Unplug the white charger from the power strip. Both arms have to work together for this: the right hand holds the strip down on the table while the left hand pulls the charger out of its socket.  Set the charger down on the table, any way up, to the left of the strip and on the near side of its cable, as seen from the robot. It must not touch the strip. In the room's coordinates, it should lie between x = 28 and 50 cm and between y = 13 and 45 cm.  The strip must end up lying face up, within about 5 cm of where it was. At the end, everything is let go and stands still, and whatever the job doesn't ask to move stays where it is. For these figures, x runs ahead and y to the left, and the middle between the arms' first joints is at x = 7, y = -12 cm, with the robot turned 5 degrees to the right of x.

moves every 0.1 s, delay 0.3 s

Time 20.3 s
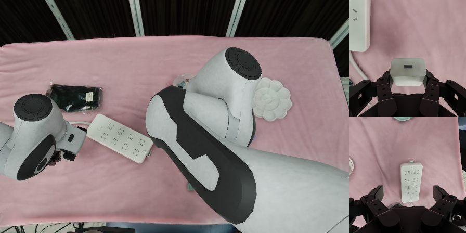C567 R492660311461592501456483412085e548547211 L401695302473596499474492404048e427547232

R516499482 L482532491507493522490
R511501483 L485532497506494521490
R509500486 L489528503505495517490
R507498492 L493525506505496514490
R504496497 L494521507504497512490
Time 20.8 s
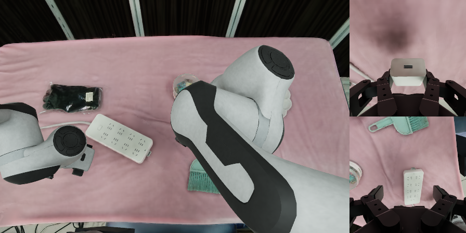C567 R502657308461592501456483412085e550548203 L393701296446584507482496402048e427548240

R501496500 L494517506504497511490
R499498501 L495511505503498508490
R498500502 L496510504503499505490
R498501502 L496509504502499503490
R498502502 L495507503502499503490
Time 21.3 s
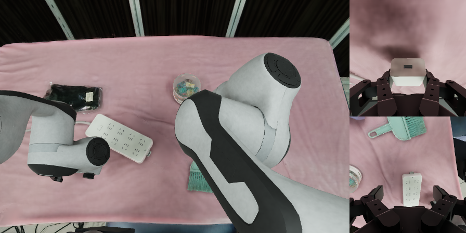C567 R505657305463593502456484412085e550549199 L392709296433573508486498401048e424553256

R498502502 L495507503502499502490
R498501502 L496507502
R498502502 L496507502
R498501502 L496505502
R498501502 L496504501
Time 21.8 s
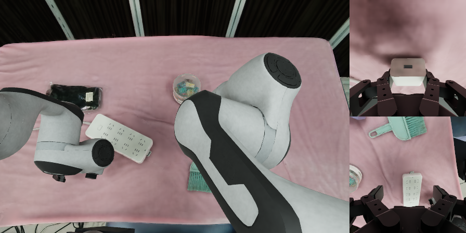C567 R505657305463593502456484412085e550549198 L392712297431572508487498401048e423555261

R498502502 L496504501
R498501502 L496504501
R498501502 L496504501
R498500502 L497504501
R498499502 L498504500
R498498503 L499504500
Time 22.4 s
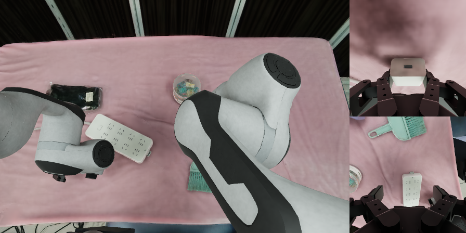C567 R505657305463593502456484412085e550549198 L392712297431572509487499401048e423555262

R498498503 L499504500
R499499502 L499504500
L499504500
L499504500
L499502500500499501537
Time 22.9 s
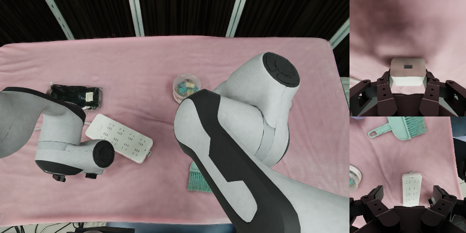C567 R504657305463593501456484412085e549549199 L391712297430571509487500401048e423556263

L500499500500499501537
L500498500500499501537
L500498500500499501530
L502486500499499497516
L504475500499499493500
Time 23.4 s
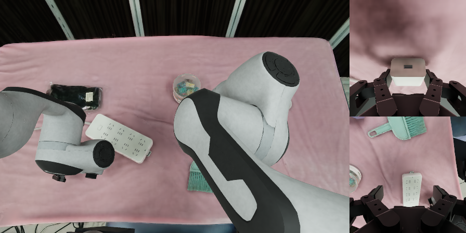C567 R504657306463593501456484412085e549549199 L391712297430571509487500401062e423556263

L507456503498499487500
L505437504498499483500
L500423508499499481500
L497416509501500480500
L496425508502501483500
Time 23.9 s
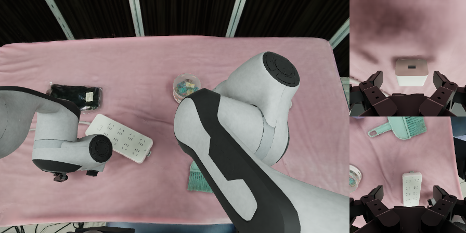C567 R504657306463593501456484412085e549549199 L394710299436577506487498401085e424554257

L498438507503501485500
L503461500502501489500
L508480496502502493500
L510493493501501495500
L510498492500501496500
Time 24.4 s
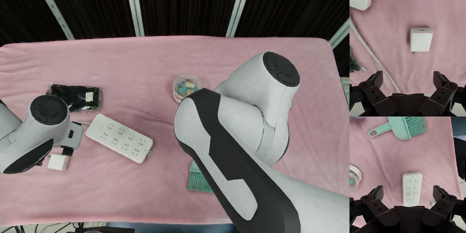C567 R504657306463593502456484412085e549549199 L391686306453588503489498401085e430546228

L509498493500501497500
L507496494501501497500
L505495495
L503494496
L502495497
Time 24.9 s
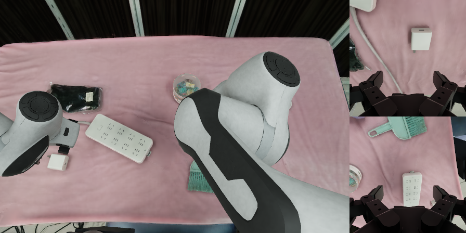C567 R504657306463593502456484412085e549549199 L392684306456590504488498401085e431546222

L501496499
hold
hold
L500502501
L500502501
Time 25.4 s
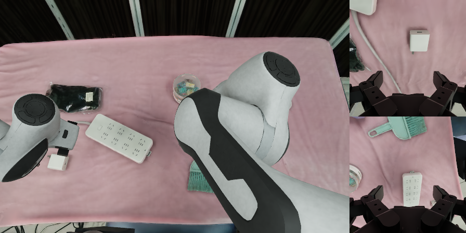C567 R504657306463593502456484412085e549549199 L393682305458591506487500401085e432547219

L500502501
L500502501
L500502501
L500502501
L500502501
L500502501
L500502501
L500502501
L500502501
L500502501
L499502501
L499501502
L499500502
L499499503
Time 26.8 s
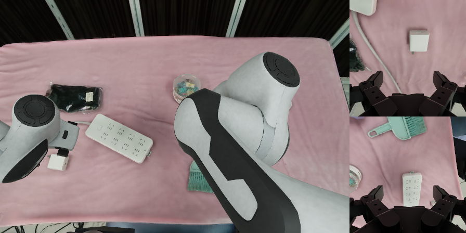C567 R504657306463593501456483412085e550549199 L393682304458591506487500401085e433547218

L499499503
L499499502
hold
hold
hold
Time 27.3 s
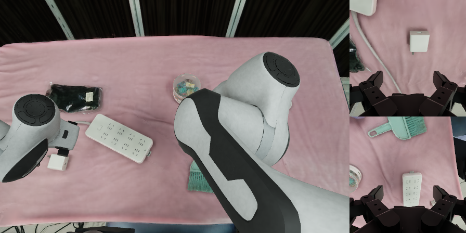C567 R504657306463593501456484412085e550549199 L393683305458591505487500401085e432547219

hold
hold
hold
hold
hold
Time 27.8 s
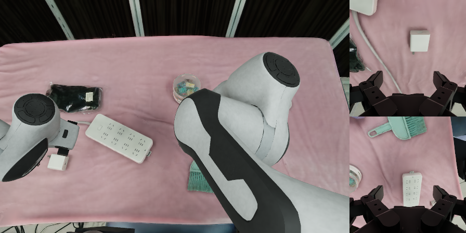C567 R504657306463593502456484412085e550549199 L393683305458591505487500401085e432547219

hold
hold
hold
hold
hold
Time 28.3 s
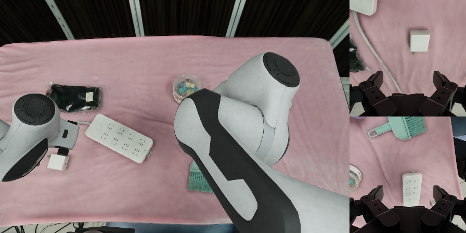C567 R504657306463593502456484412085e550549199 L393683305458591505487500401085e432547219

hold
hold
hold
hold
hold
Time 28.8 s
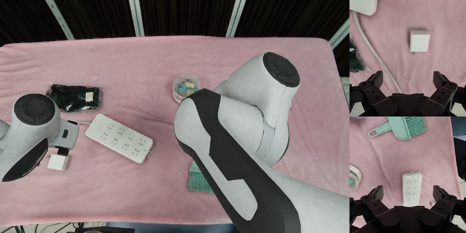C567 R504657306463593502456484412085e550549199 L393683305458591505487500401085e432547219

done
